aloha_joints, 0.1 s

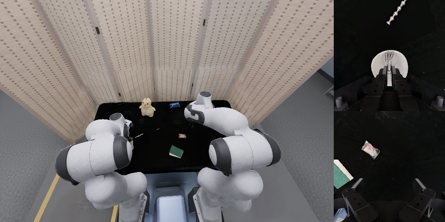R joints -35 -5 40 -138 5 134 -76, 479 -212 210, 0 0 -100, 53 -85 0, 85. L joints 20 -7 -7 -159 -2 152 -11, 374 334 121, 0 0 -100, -35 -94 0, 7. Camera -120 33 1109, 63 -1 -78, -1 -100 1
[0.341, -0.128, -0.124, -2.776, -0.036, 2.645, -0.185, 0.08, -0.615, -0.091, 0.693, -2.411, 0.079, 2.337, -1.329, 1.00]

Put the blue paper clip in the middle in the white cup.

[0.344, -0.075, -0.127, -2.770, -0.025, 2.691, -0.195, 0.00, -0.615, -0.091, 0.693, -2.411, 0.079, 2.337, -1.329, 1.00]
